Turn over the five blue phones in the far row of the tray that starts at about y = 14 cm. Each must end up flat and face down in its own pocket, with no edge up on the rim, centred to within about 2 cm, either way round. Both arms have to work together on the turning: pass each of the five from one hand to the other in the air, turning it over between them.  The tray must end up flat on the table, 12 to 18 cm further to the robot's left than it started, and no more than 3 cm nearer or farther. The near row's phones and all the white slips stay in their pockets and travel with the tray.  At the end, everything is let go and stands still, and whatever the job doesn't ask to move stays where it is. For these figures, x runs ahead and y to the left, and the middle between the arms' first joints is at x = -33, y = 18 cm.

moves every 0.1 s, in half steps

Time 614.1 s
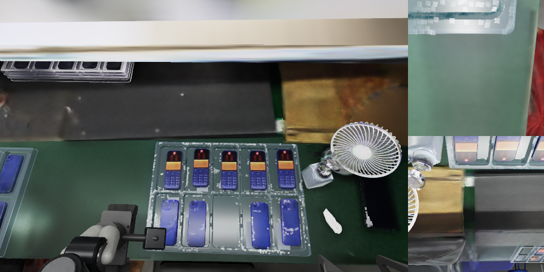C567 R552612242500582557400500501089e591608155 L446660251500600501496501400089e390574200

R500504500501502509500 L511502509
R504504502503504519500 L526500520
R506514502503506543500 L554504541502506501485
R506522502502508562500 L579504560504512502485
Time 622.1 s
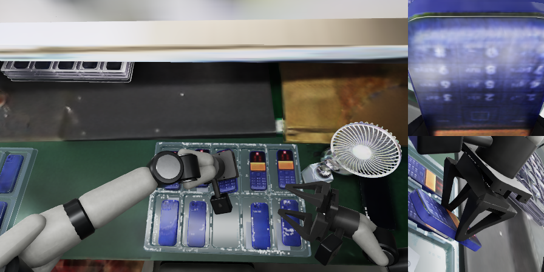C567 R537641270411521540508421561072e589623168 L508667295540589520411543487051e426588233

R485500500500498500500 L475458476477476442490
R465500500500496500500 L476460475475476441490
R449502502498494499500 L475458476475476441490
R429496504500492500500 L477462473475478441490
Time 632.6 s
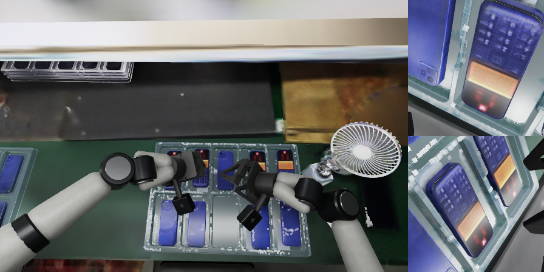C567 R509660284424562521451425544072e575632194 L485671296531592522407535487071e414591227

R515444461479524569500e508528430 L518548529529526569500
R518442458477522569500e505528424 L519556528527526564500
R517440451481518555500 L517558520515516537500
R520438448487514540500 L517556512504506511500
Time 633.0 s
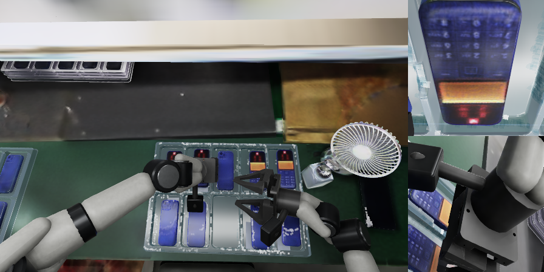C567 R512647275407526527494420560072e577636180 L488682300502594534400500504071e427593233

R517452460496508520500 L508540506
R511474474498504506500 L503528499
R505490489 L504510502
R503494497 L508502501
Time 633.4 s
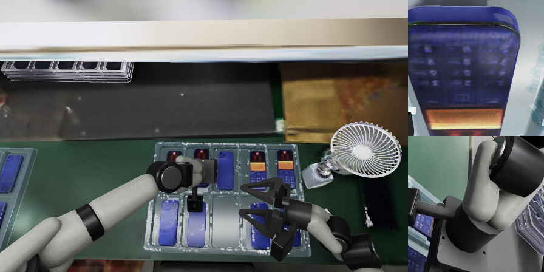C567 R514642270407522528500421561072e580635173 L487687301501594533400499503071e429596234

R504496502 L506500501
R503496503 L506500502
R503494503 L506500501
R503494503 L506500502
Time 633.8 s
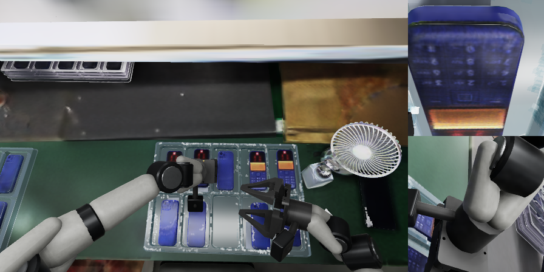C567 R514642270407522529501421561072e580635173 L487687301501594533400500503071e429596234

R503496503
hold
hold
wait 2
L501504503
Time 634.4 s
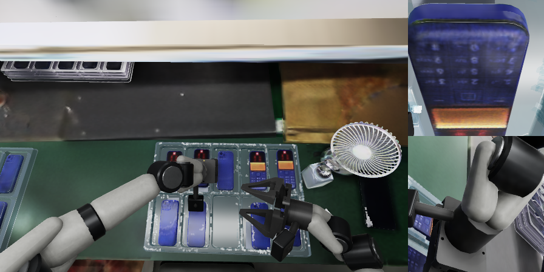C567 R514642270407521529501421561072e580635173 L488687301501594534400500504071e429596234

L500506504
L502508505500502500500
L503510503
L504516500
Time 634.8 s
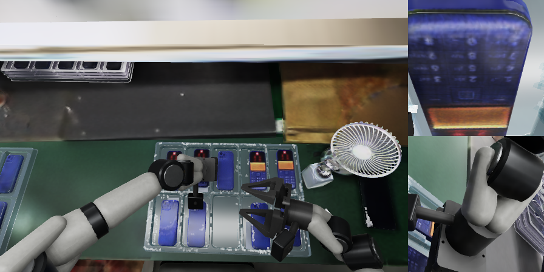C567 R514641270407521529501421561072e580634173 L488688303501594534400500504071e431597234

L503520497
L502518494
L502510496
L501506498
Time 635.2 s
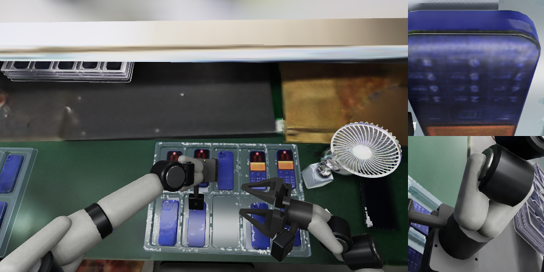C567 R514641270407521529501421561072e580634173 L488691303501594534400500504071e432599234

L501504498500500500484
L502504496499500502485
L499506497499500502493
L499510497
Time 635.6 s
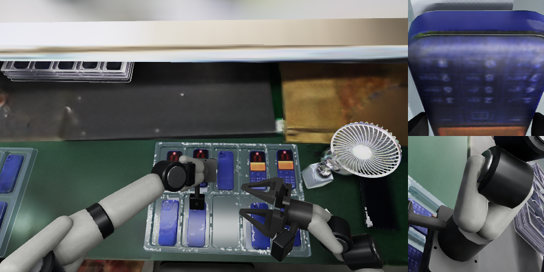C567 R514641270407521529501421561072e580634173 L488691303502594534400500505055e432599234

L497510497
L499506497
L498504499500500500487
L498502499500500500487
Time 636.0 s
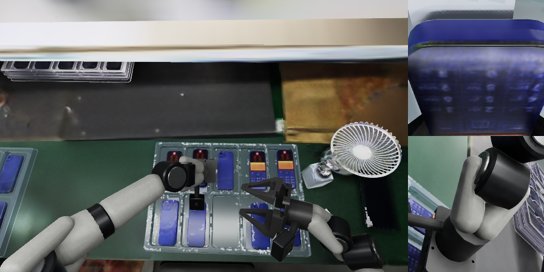C567 R514641270407521529501421561072e580634173 L488692303501594534400500505051e433599234

L498502499500500500491
L498502499500500500491
L498502499500500500491
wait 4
L501488498
L501476498
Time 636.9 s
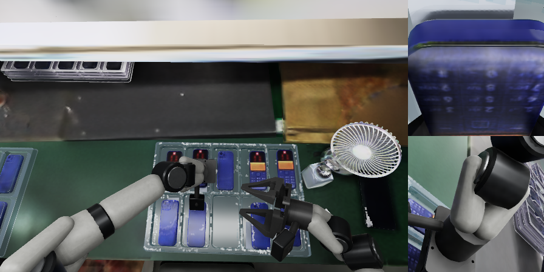C567 R514641270407521529501421561072e580634173 L489692302502594534400500505051e431599234

L499444493497498497490
L492414492498496495490
L485402489491490475490
L480408485484482456490
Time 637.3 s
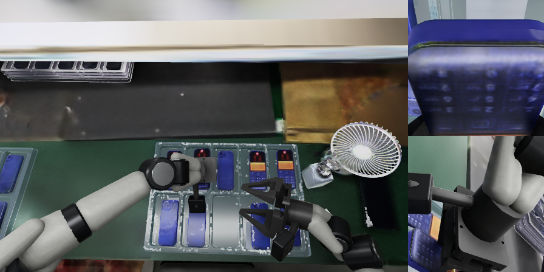C567 R514641270407521529501421561072e580634173 L490677298515595528401516500051e423592232

L473428482479478447490
L477442477480478446490
L488448473479478443490
L488456467476478444490
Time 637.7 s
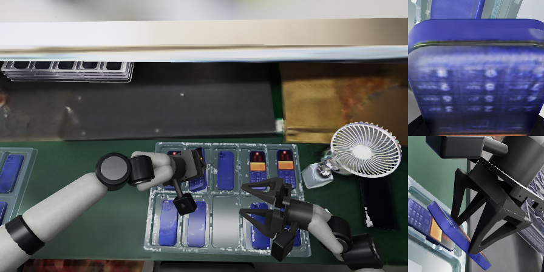C567 R514641270407521529501421561072e580635173 L487665294548585520417552480051e410590225

R492500499 L486458468476478444490
R483500499 L488456467477480442490
R463498499 L490458467478480440490
R446498499 L490462467477480442490
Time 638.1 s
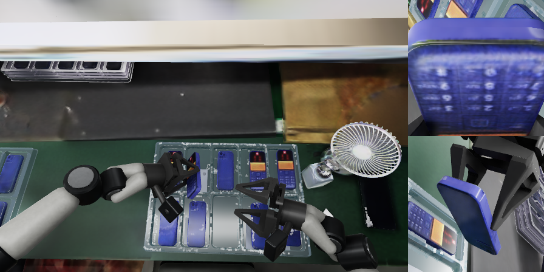C567 R509642270407522529500421561072e579636173 L486656288577561517449575459051e401592218

R428494500 L492466468475480441490
R419494502 L493466471478480440490
R426492501 L495468472481482448490
R438490502 L495472472482484455490
